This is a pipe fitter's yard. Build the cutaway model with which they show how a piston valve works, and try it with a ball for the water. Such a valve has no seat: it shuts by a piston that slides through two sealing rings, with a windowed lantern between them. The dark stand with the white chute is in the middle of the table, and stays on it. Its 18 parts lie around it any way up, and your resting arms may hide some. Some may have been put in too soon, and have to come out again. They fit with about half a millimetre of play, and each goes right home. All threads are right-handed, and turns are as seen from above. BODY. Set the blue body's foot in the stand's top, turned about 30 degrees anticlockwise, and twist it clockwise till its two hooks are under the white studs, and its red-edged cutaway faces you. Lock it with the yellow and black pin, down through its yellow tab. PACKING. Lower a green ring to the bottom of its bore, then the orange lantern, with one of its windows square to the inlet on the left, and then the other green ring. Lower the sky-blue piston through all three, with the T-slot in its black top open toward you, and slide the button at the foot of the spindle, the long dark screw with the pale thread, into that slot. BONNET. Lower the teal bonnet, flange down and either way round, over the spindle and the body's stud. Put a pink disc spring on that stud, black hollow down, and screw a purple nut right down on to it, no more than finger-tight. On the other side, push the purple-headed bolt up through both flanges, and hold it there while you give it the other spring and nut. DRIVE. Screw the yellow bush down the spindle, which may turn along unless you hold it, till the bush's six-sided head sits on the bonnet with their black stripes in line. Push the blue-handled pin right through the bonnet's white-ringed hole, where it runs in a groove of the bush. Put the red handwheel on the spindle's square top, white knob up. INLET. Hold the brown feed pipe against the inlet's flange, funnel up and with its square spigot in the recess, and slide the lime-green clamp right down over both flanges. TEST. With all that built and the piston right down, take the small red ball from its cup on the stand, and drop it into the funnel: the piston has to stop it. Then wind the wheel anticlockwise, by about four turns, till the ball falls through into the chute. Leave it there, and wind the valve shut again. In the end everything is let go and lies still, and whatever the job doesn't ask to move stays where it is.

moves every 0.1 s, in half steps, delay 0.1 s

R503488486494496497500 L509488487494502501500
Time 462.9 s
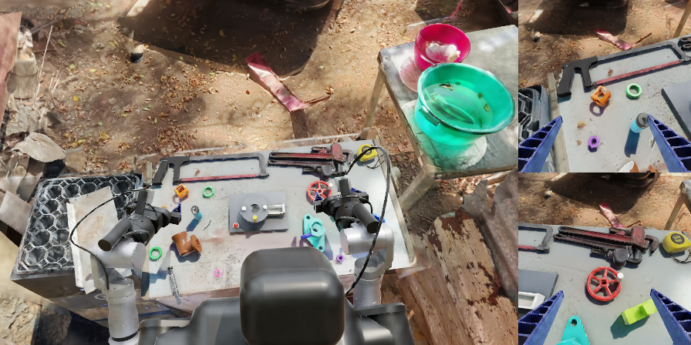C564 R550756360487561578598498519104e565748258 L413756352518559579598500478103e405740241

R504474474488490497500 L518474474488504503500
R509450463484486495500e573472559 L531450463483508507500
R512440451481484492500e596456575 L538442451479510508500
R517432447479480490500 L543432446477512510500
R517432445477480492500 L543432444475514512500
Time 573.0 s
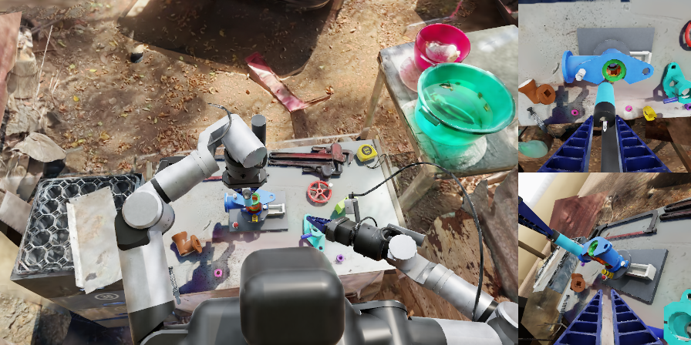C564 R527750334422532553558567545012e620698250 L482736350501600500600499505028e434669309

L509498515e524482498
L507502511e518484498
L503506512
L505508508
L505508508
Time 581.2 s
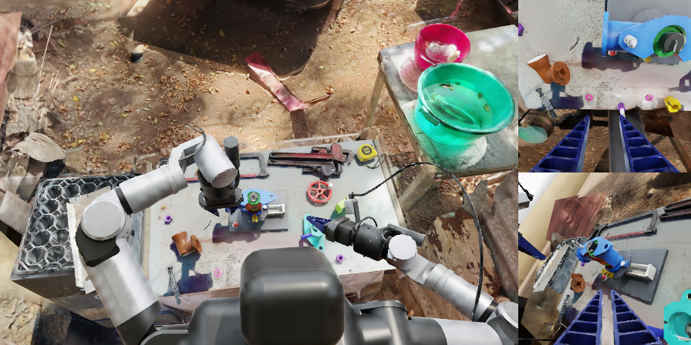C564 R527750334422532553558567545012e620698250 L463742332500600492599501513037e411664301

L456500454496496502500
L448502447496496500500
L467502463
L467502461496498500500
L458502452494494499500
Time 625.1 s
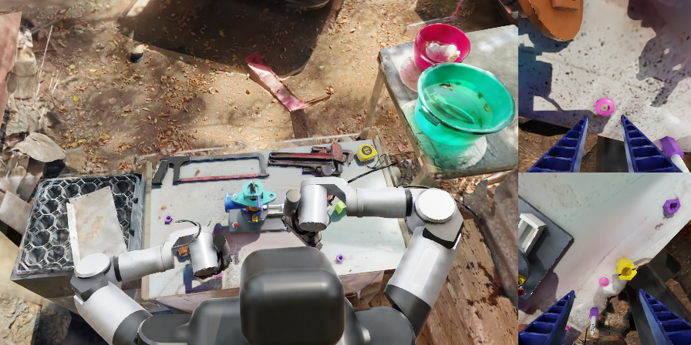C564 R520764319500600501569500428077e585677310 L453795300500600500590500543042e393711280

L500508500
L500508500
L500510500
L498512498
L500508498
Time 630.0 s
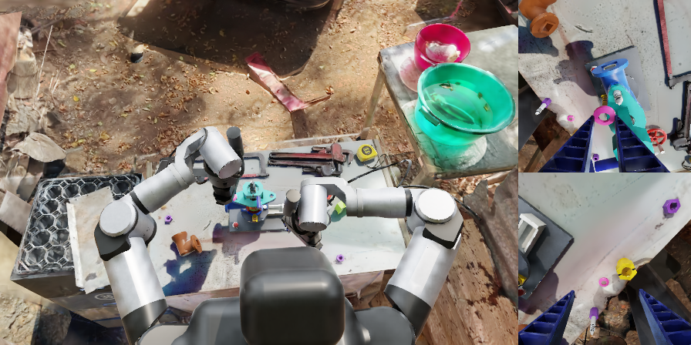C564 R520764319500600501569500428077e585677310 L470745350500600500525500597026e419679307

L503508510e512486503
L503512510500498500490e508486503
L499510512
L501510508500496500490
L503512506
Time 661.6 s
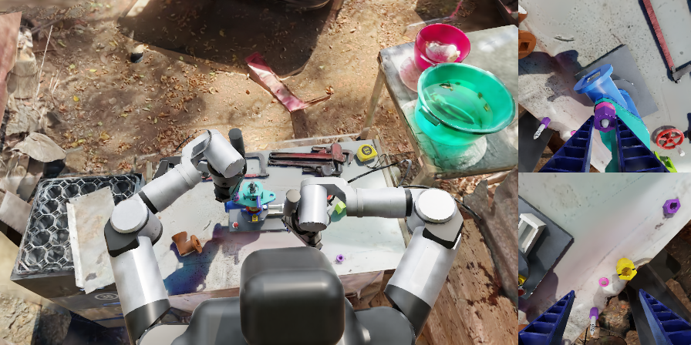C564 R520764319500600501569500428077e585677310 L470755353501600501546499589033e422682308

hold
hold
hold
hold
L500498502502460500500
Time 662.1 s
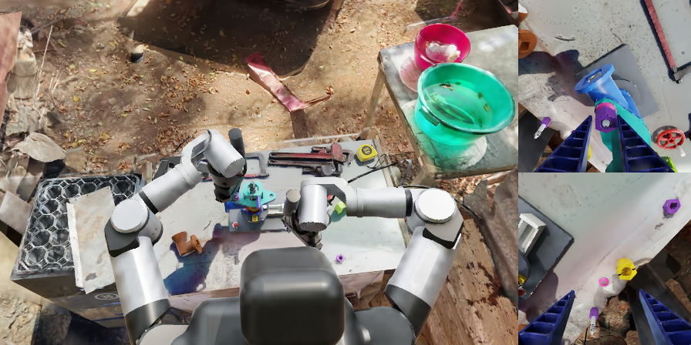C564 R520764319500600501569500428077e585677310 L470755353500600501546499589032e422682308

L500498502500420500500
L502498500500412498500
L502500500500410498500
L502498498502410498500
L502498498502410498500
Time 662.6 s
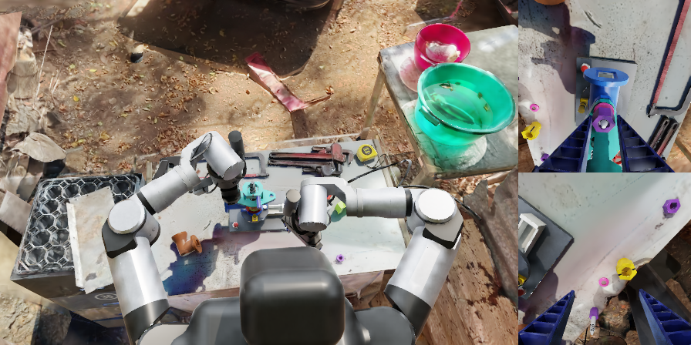C564 R520764319500600501569500428077e585677310 L470754354500600501466499594032e420682308

L502500500500450498500
L502500500500490500500
hold
hold
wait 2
L500500500500500500480
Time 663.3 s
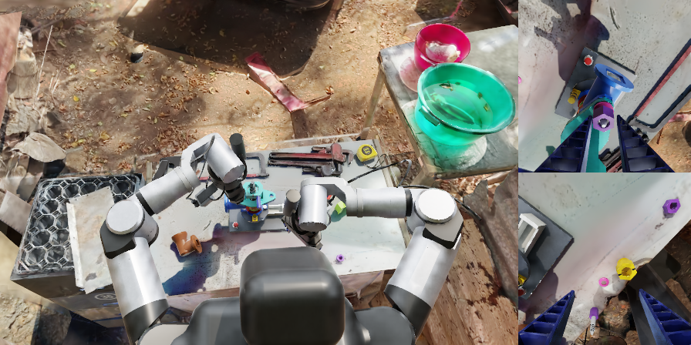C564 R520764319500600501569500428077e585677310 L470754354500600502446499584032e420682307

L500500500500500500480
L500500500500500500489
L500500500500500500489
L500500500500500500489
hold
L500502500
L500502500500540500490
L500504500500580500490
L500504500500590500490
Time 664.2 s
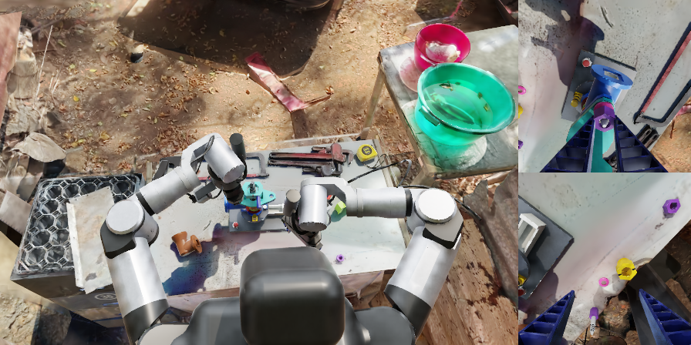C564 R520764319500600501569500428077e585677310 L470754353500600502475498597024e420682307

L500504500500588502490
L500504500498588502490
L500504498498590502490
L500502498498550500490
L500502498498510500490
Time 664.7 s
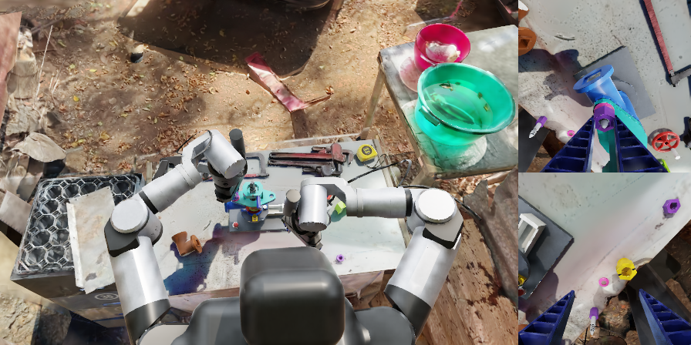C564 R520764319500600501569500428077e585677310 L470755354500600502546498589024e422682308

hold
hold
hold
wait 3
L500502498500500500514
L500502498500500500508
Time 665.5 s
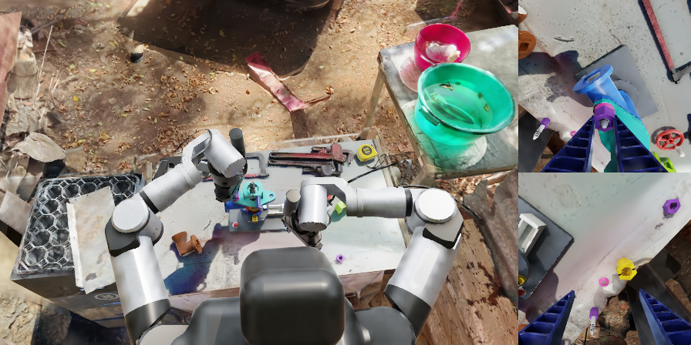C564 R520764319500600501569500428077e585677310 L470755354500600502546499589026e422682308

hold
hold
hold
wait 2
L500498500500460500500
L500498502500420498500
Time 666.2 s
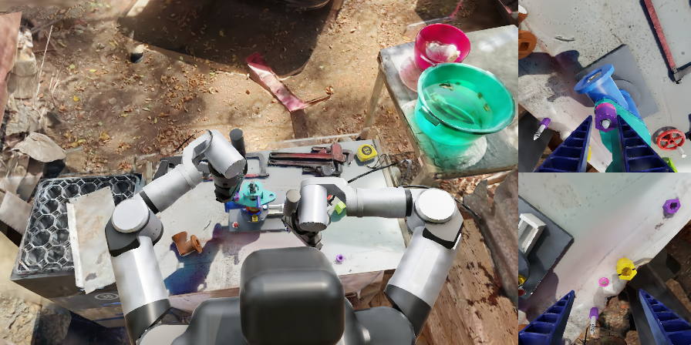C564 R520764319500600501569500428077e585677310 L470755354500600501534499594032e422682308

L500498502500410498500
L498498500500410498500
L500498500502410498500
L500498500502410500500
L502500500500450500500
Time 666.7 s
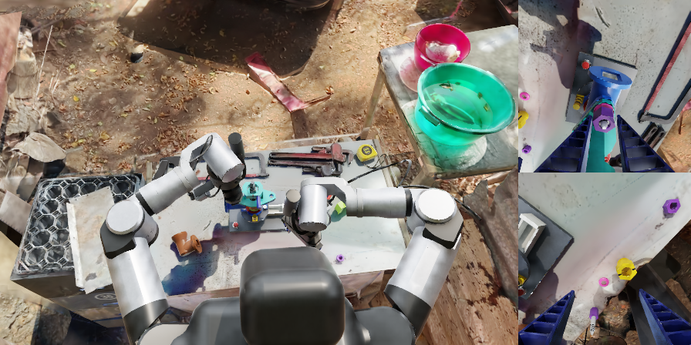C564 R520764319500600501569500428077e585677310 L470755353500600502450499586032e419682307

L500500502500490500500e502510500
hold
hold
hold
hold
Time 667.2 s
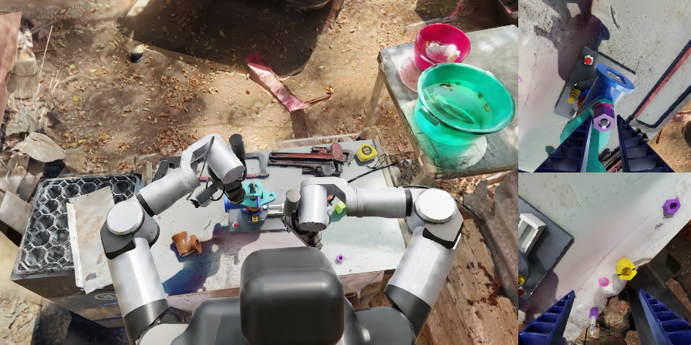C564 R520764319500600501569500428077e585677310 L470755354500600502446499584032e419683307

L500500500500500500480
L500500500500500500480
L500498500500500500489
L500498500500500500489
L500500500500500500489
hold
L500502500
L500502500500532500490
L500502500500566502490
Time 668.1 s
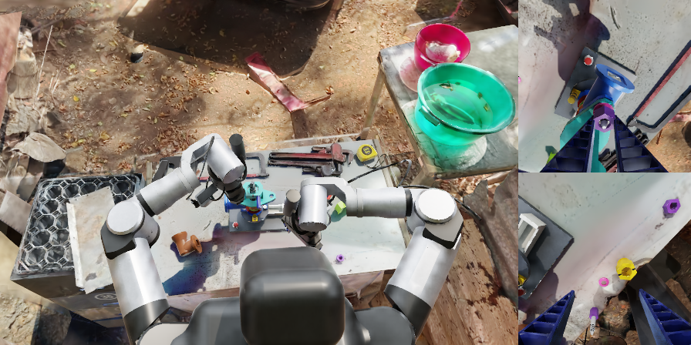C564 R520764319500600501569500428077e585677310 L470755353500600502455498589024e420684307

L500502500500574502490
L500502500500572500490
L500502500500572500490
L500502500500574502490
L500502498500574502490
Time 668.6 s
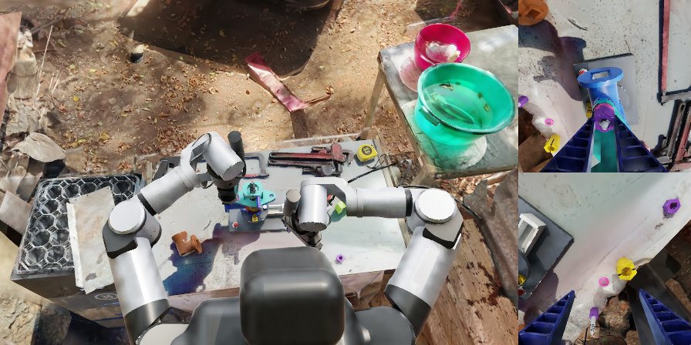C564 R520764319500600501569500428077e585677310 L470755354500600502525498597024e421684308

L500502498498572502490
L500502498498540502490
L500502498500508500490
hold
hold
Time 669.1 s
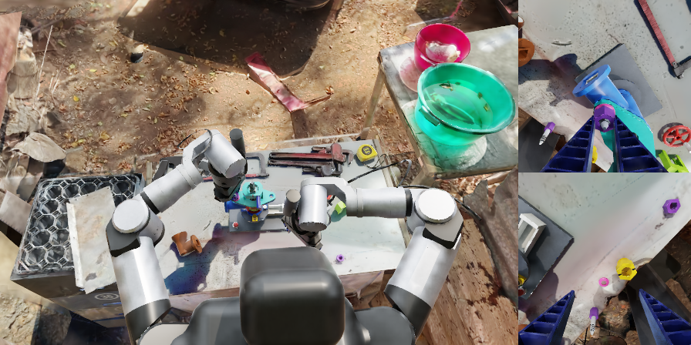C564 R520764319500600501569500428077e585677310 L470755354500600502553498585024e422684308

L500502498498500500514
L500502498498500500508
hold
hold
hold
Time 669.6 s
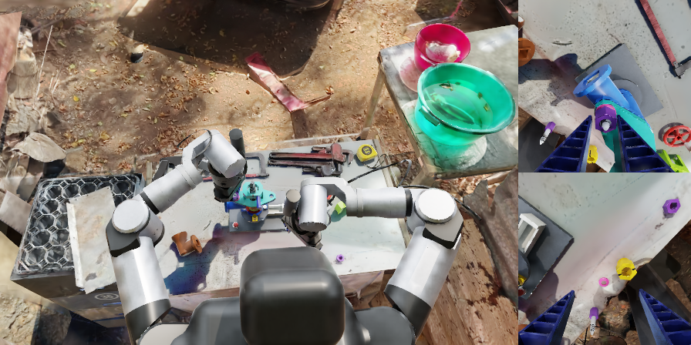C564 R520764319500600501569500428077e584678310 L470756354500600501553499585032e422683308

hold
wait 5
R485520489498502500466 L500478500
R470538477498504500466 L500454500
R465550467498502500479 L491454493510506499500
R463550465 L481470484518510500500
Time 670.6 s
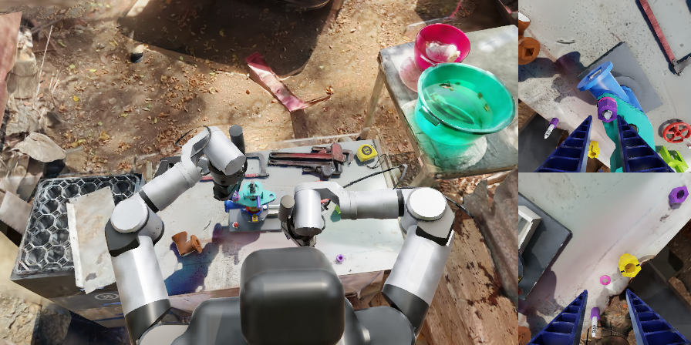C564 R515770316500600500568500426044e580681312 L469749353500600503554497584032e420681307

R461552462500502500500 L478480474518514500500
R476534476 L489488483510510499500
R478536476 L487492483512510499500
R470548475 L482492478518514500500e448484469
R467558467498502500500e466558501 L476490472520516500500
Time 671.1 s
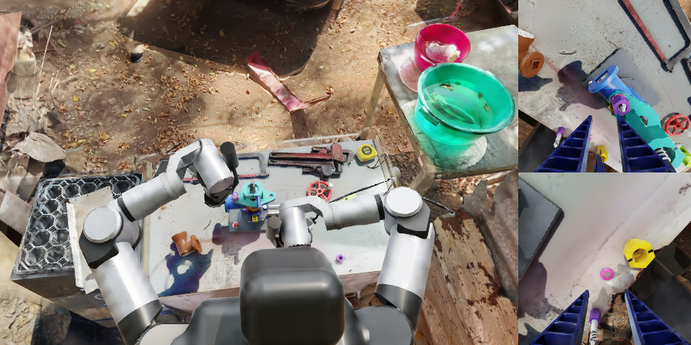C564 R507781309500600501567501426044e573689314 L464746348501599517562486577032e408678301

R482536480e482542496 L486496481512510499500
R493538489 L484502477514512499500
R496552502 L478504472524518498500
R500540496 L481520468528524498500
R502514498 L489534471528524498500
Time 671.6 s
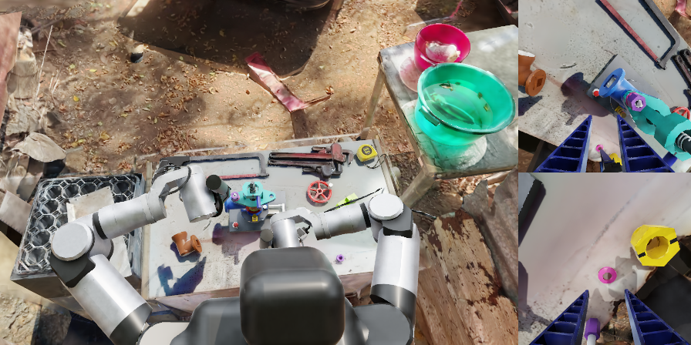C564 R504792306500600500566500425044e568698314 L458747343505593535572472563032e395677292

L494550471526522498500
L498560474526522500500
L502564474526524500500
L502564474524524498500
L500564474524522498500
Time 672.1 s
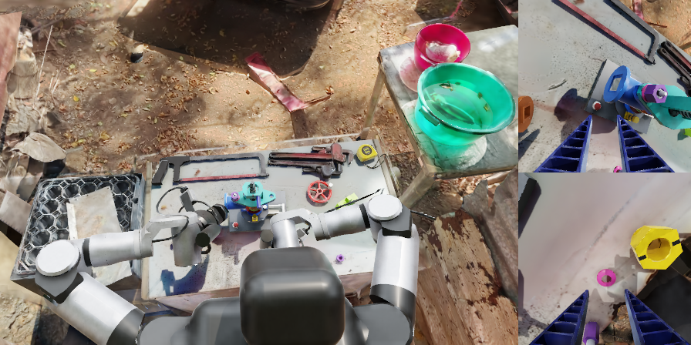C564 R504792306500600500566500425044e568698313 L457760339515580557583458537032e386684281

L498560476522518498500e476558454
L500542478512512499500e485542465
L499532484508510499500
L505526490512512499500
L497534488510508501500
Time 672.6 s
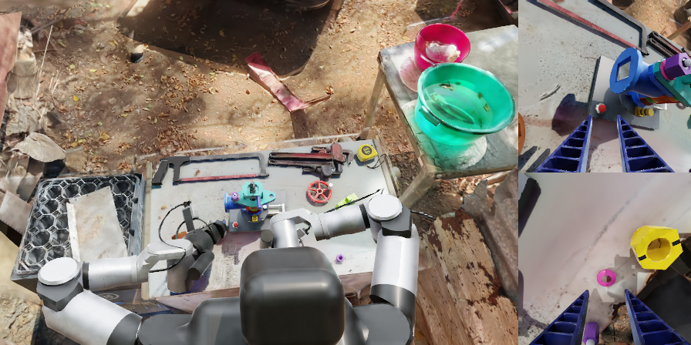C564 R504792306500600500566500425044e568698313 L457770336523571567587454519032e382693273

L501526490510508499500
L501518492506506499500
L499516494504504498500
L498512498504504498500
L499514494504504500500
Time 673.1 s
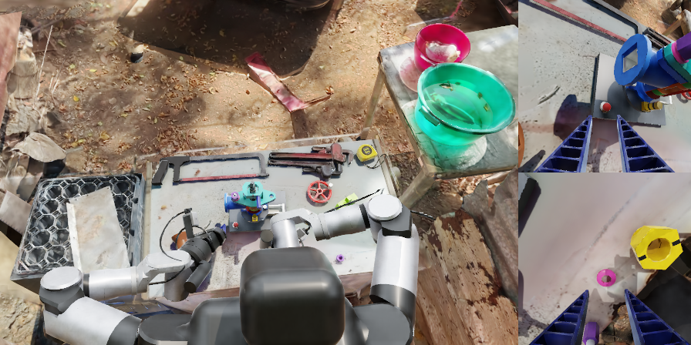C564 R504792306500600500566500425044e568698313 L457775335527566570587452511032e381697269

L500512496506504501500
L503514494
L500512496502502498500
L500504498
hold
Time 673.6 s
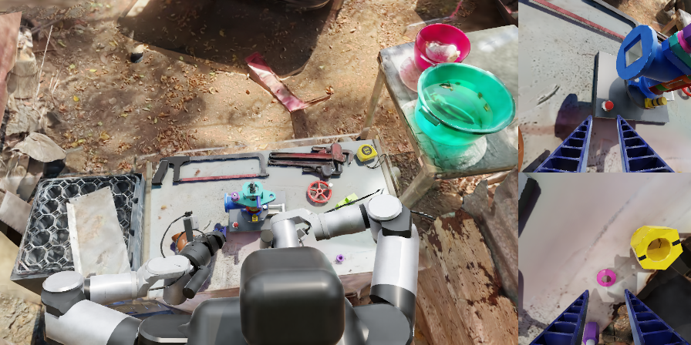C564 R504792306500600500566500425044e568699313 L457777334529563572587452508032e380699267

hold
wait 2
R500504500
R500508500
R500512500
R500510500
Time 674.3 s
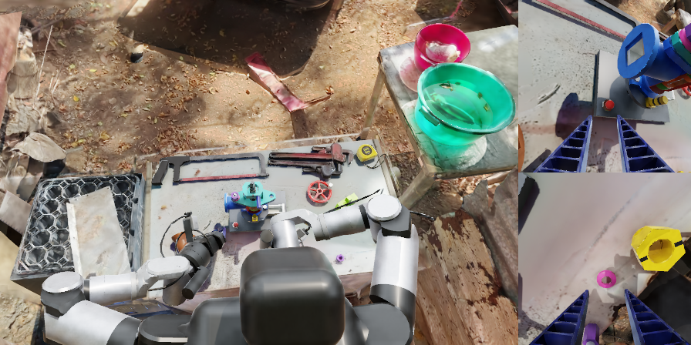C564 R504794306500600500566500425044e568699313 L457777334529563572587451508032e380699267

R502508498
R500510500
R500512500
R500508500
R500508500
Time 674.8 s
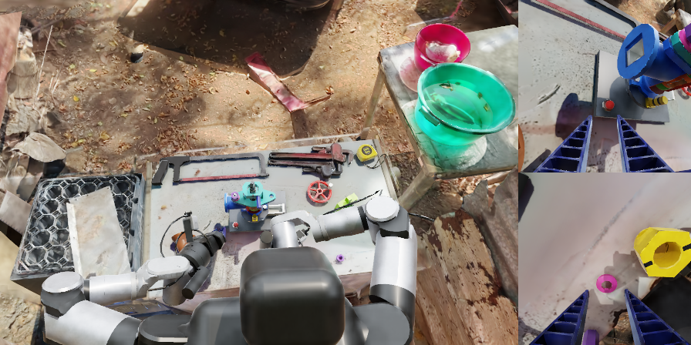C564 R504796306500600500566500425044e567701313 L457777334529563572587451508032e380699267

R500510500
R502512498
R500508500
R500508500
R500510500
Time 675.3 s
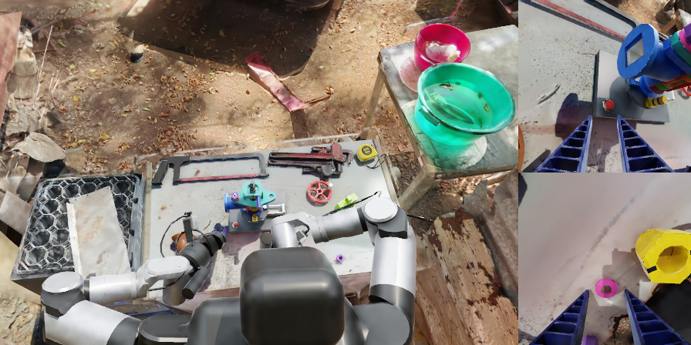C564 R504798306500600500566500425044e567702313 L457777334529563572587451507032e380699267

R500512498
R500508500
R500500500
hold
R500498500
R502496500
R502494500
R502496502
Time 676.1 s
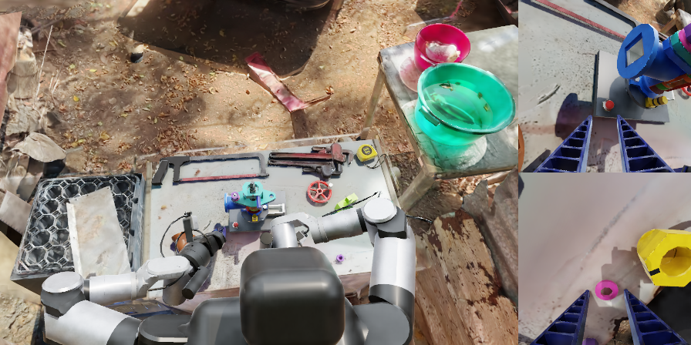C564 R504799306500600500566500425042e567702312 L457777334529563572587451507032e380699267

R500496502
R500496502500500500470
R500496502500500500470
R502498502502500500483
R502498502502500500488
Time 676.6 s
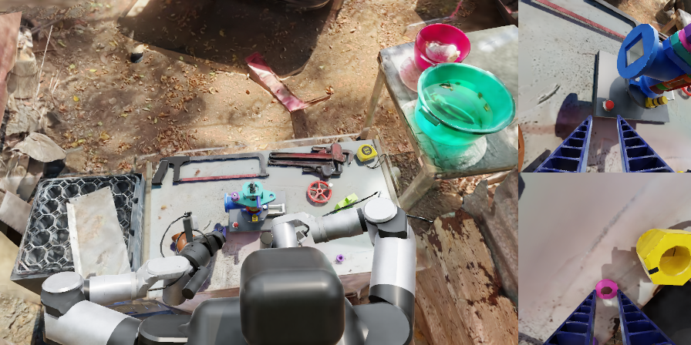C564 R504799306500600501566500425026e567702312 L457777334529563572587451507032e380699267

R500500500500500500488
R500500500500500500488
hold
hold
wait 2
R500478500 L505504488508506501512
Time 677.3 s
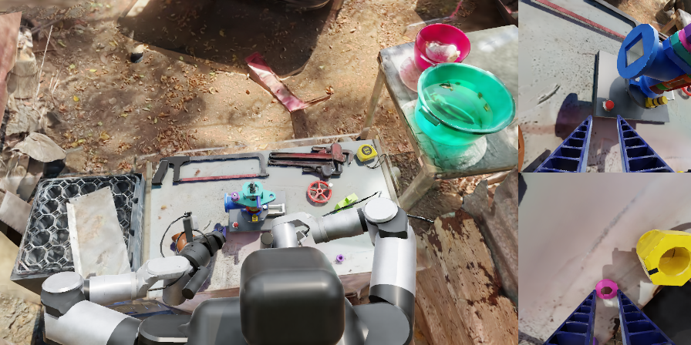C564 R504798306500600501566501425026e568701313 L457777334529563572587451507032e380700265

R500456500 L508508477514512503512
R505440516500504502490 L509520461516516503507
R509438531498508504490 L512520457520518502500
R511450535498508504490 L505524460514514501500
R512458541497512506490e535484493 L505522462514514503500
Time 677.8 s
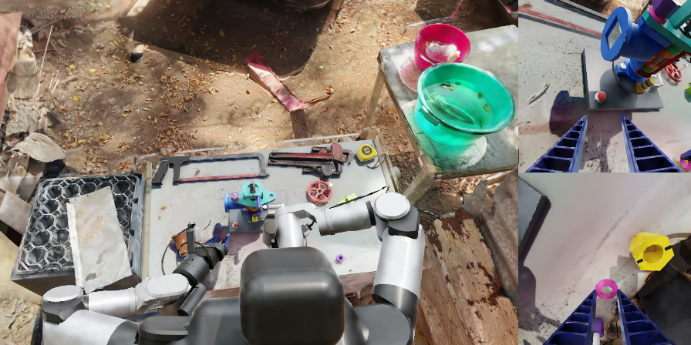C564 R506786310498600499563500423026e573694313 L460779326539551577587453487043e379705258

R520458550497514508490e541486488 L507518464518516504500
R521460554497516508490 L507522461518516504500
R519462554497516508490 L505524460518514504500
R519460556497516508490 L505522460518516504500
R519460556497516508490 L505522462516516503500
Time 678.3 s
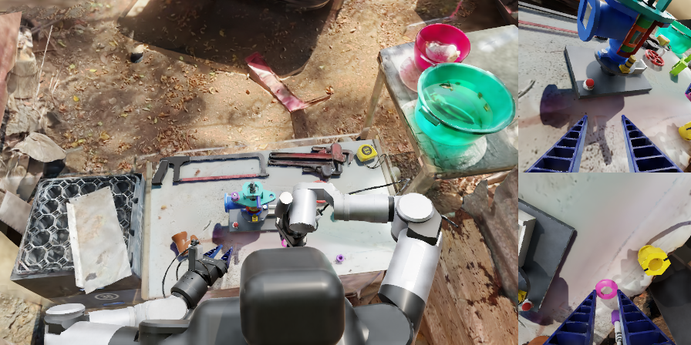C564 R511775323492600497553501415026e581689311 L463782317550537578585460465043e380710249

R519458556497516508490 L505522462518516504500e507520468
R521458558497516508490 L507522461518516504500e508522473
R521460558497516508490 L503524464518514506500
R521460556497516506490 L507520464518514506500
R523458558495516506490 L510520459518516506500
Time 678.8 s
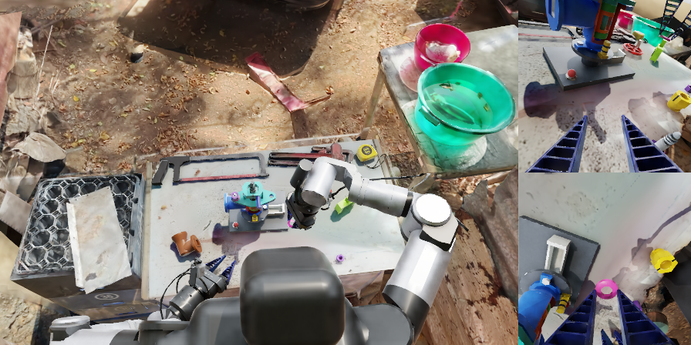C564 R516765337485599495541502409026e585685309 L466785308561526575579470446043e381714245

R521458556497516508490e504500496 L510518459518518506500
R521460558497516508490e504502498 L510520459517518510500
R521462554495516508490 L514520459517518512500
R520464550497516508490 L514518459515516509500
R509478531500508504490 L506510478510508505500
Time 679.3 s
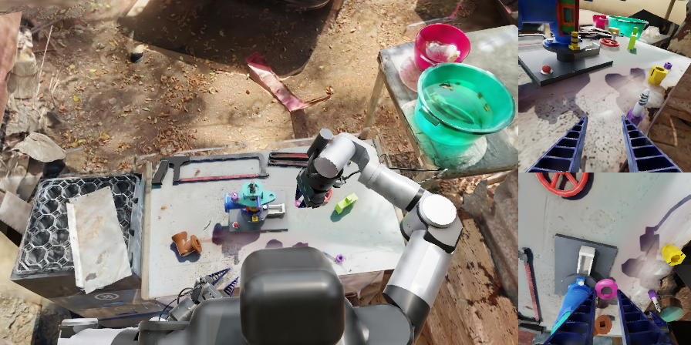C564 R522755350478597494528501404026e586684309 L470789297571519568570485431043e383718244

R508484521498506502490 L506510478509508507500
R506484519498506504490 L511512471511512509500
R508484523500506504490 L509514467509512507500
R506486519500504504490 L508510475510510505500
R503490512 L505508484506508505500
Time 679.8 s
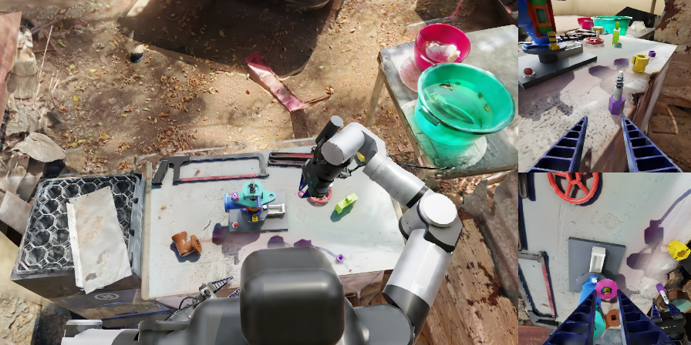C564 R524752355475597494524501403026e585683310 L472791290576518563564495424043e385720244

R500496504 L509508493504504504500
L510508499504504502500
L512508501
L510508503504502502500
L510506501
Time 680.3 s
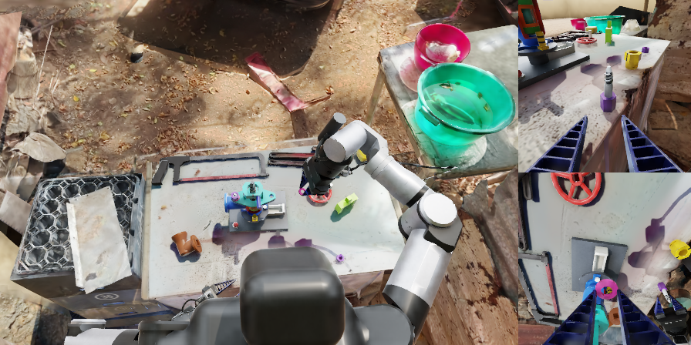C564 R524751356475597495523501403026e585682310 L475793289578517561562498421043e386721244

L510506501502502502500
L508506501502504502500
L504504502
hold
hold
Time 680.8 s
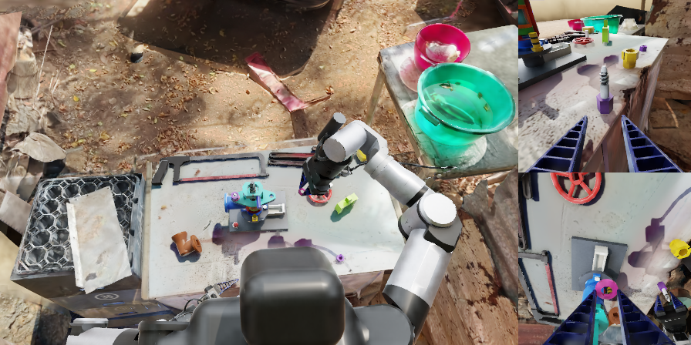C564 R524751356475597495524501403026e585682310 L476794289578517560561500420043e387723245

hold
L511508509
L521512516
L520510520
L509506513
L509502511
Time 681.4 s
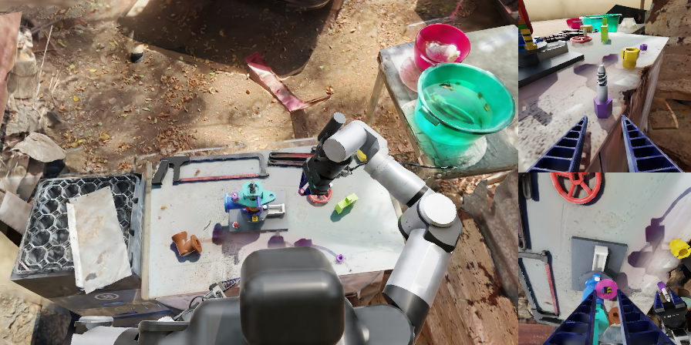C564 R524751356475597494524501403026e585682310 L480796292579517559560500420043e389725246

L511502511
L511500513
L509502511
L509502511
L509502511
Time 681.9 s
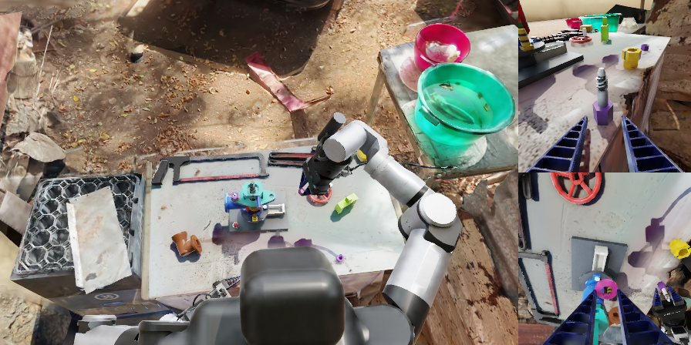C564 R524751356475597494524501403026e585682310 L482796294579518559560500420043e390727247

L509502511
L503502508
L499500506
hold
hold
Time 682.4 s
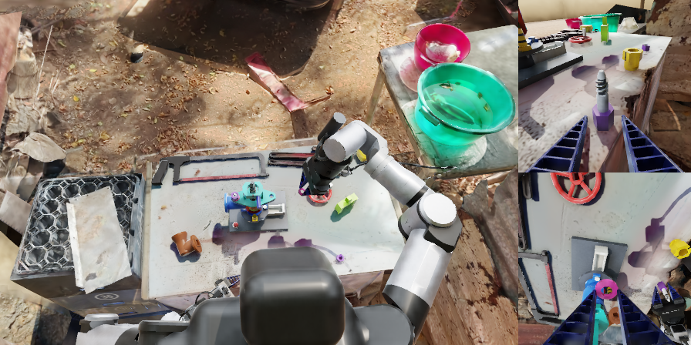C564 R524751356475597494524501403026e585682310 L484797295579517559560500420043e391727247

L500500502500498500467
L500500502500498500467
L500500500500500500479
L500498500500500500486
L500498500500500500486
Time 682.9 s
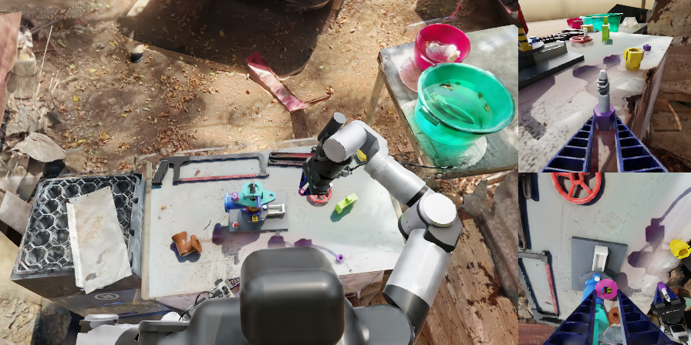C564 R524751356475597494524501403026e585682310 L483797295578518560561500420025e390727247

L500500500500500500486
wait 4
L500474502
L500450504496500500490
L502446520480502498490
L505456537468506497490
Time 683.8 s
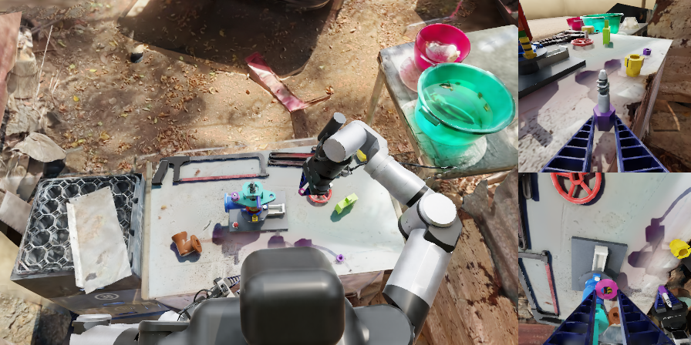C564 R524751356475597494524501403026e585682310 L483791296578523558560494421025e387721249

L506454549466506497490
L506458547466506499490
L506460545466508499490
L506460547466508499490
L515456558466504495490
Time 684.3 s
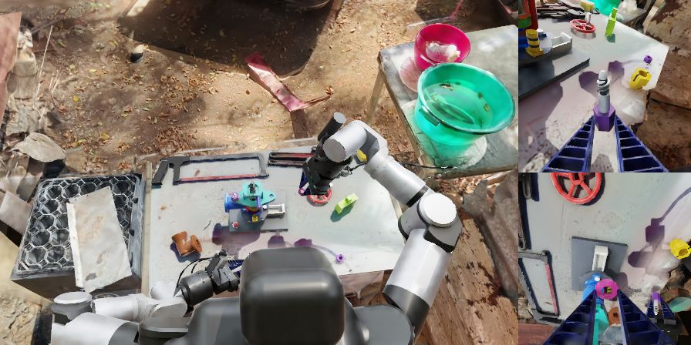C564 R524751356475597494524501403026e585682310 L483782308581539543556466425025e382709260

L526452565467500489490
L535458563483494488490
L537470559497490490490
L542476550495486488490
L525484534499490492490
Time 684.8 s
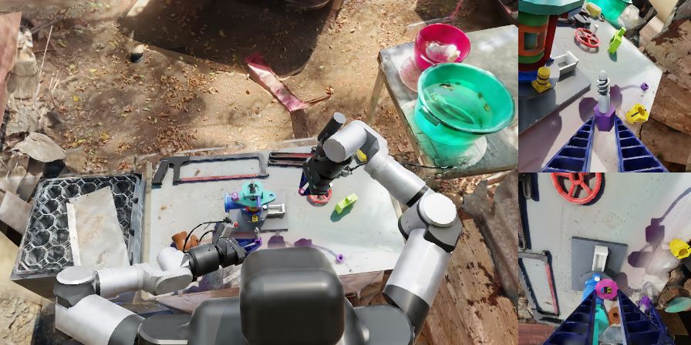C564 R524751356475597494524501403026e585682310 L492773324583537542556449435025e385705272

L520486522505490494490e512502521
L508502521508486505490e516480548
L515506529513480509490
L518510526519476514490
L518510522521474514490
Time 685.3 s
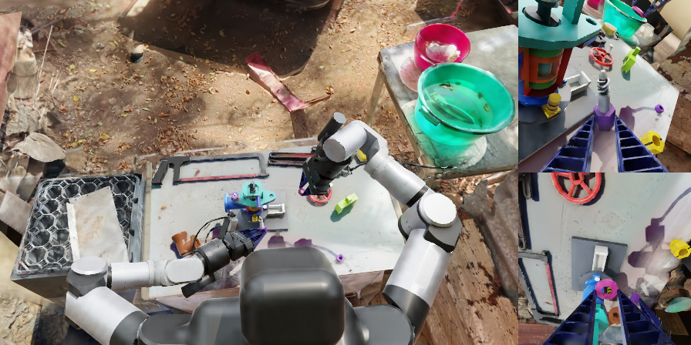C564 R524751356475597494524501403026e585682310 L495773332572535559569458441025e391709278

L514512519521474514490
L512512519521474516490
L510514519521474516490
L508516523521474514490
L508518525521474514490
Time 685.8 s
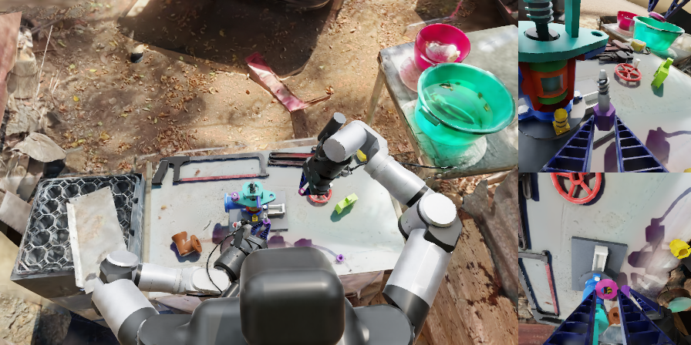C564 R524751356475597494524501403026e585682310 L497776338550529581586480454025e404722282

L508516525523472516490e566570480
L508514527523472516490e572566476
L506516527521472516490
L505510533513470511490
L505506531506472505490
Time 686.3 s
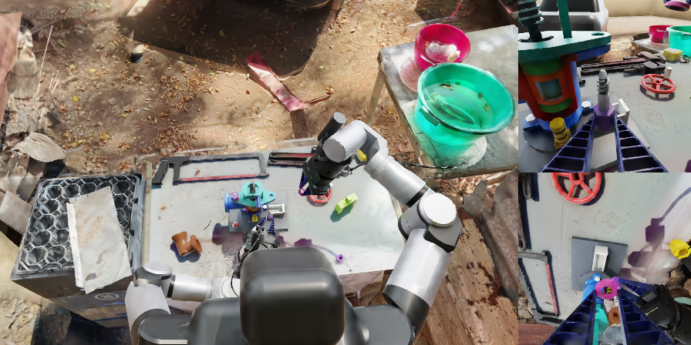C564 R524751356475597494524501403026e585682310 L500779345525519595597499475025e421736279

L504502526504476502490
L502502520502482502490
L502502518500486500490
L503500516500488500490
L501500510500490500490
